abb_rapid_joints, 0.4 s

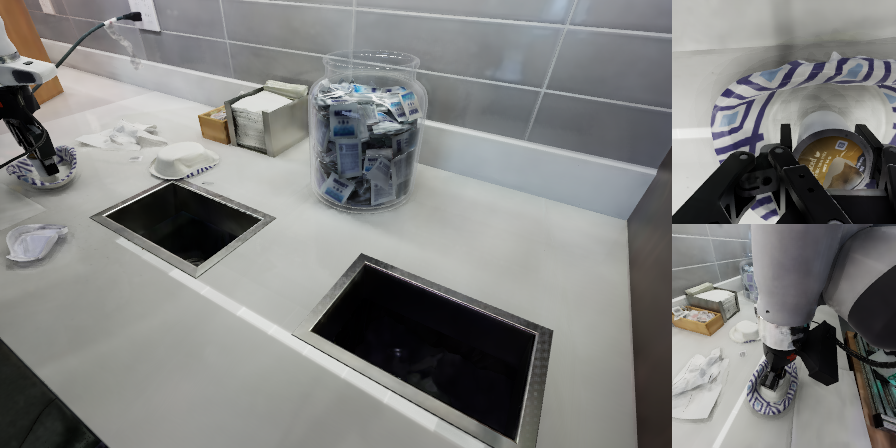R joints 14 10 19 -135 -7 145 37, 430 278 32, 0 0 -100, 0 100 0, 49. Camera 233 -598 389, 66 45 -60, 58 -82 1
MoveAbsJ [13.6,9.8,18.9,-134.8,-6.5,144.6,37.1], vmax, fine, tool0;
g_MoveTo 48.9;

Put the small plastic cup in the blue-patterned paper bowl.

MoveAbsJ [13.9,11.6,18.6,-133.8,-7.5,145.2,38.3], vmax, fine, tool0;
g_MoveTo 66.1;
